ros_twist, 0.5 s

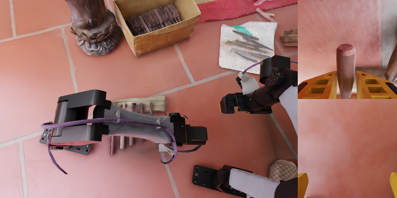R 257 -298 128, 6 2 -100, 26 -97 0, 92. L 162 -56 43, 44 9 -90, -24 97 -2, 18. Camera -5 -6 709, 35 5 -94, 24 -97 3

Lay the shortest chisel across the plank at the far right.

right_twist: {linear: {x: 0.000, y: 0.000, z: 0.000}, angular: {x: 0.00, y: 0.00, z: 0.00}}
right_gripper: {position: 0.093}
left_twist: {linear: {x: 0.001, y: 0.000, z: 0.000}, angular: {x: -0.01, y: 0.00, z: 0.00}}
left_gripper: {position: 0.000}
